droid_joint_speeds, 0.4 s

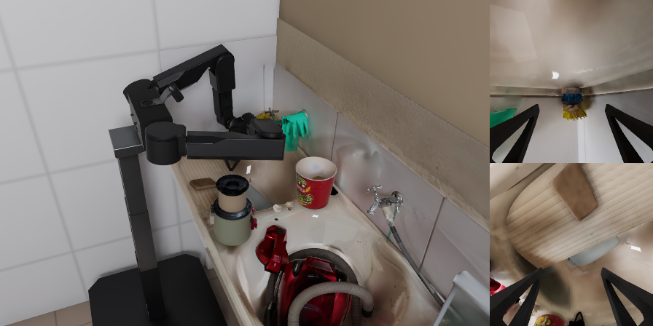R joints -85 16 100 -99 -63 68 61, 308 -22 358, -12 2 -99, 46 89 -4, 89. L joints -73 -177 -6 102 16 4 -46, 501 292 310, 74 27 -62, -34 94 -1, 99. Camera -212 -1445 1393, 31 76 -56, 93 -38 0

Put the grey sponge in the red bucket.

[0.53, -0.51, -0.29, -0.04, 0.67, 0.79, -0.15, 0.00, 0.00, 0.00, 0.00, 0.00, 0.00, 0.00, 0.00, 0.01]
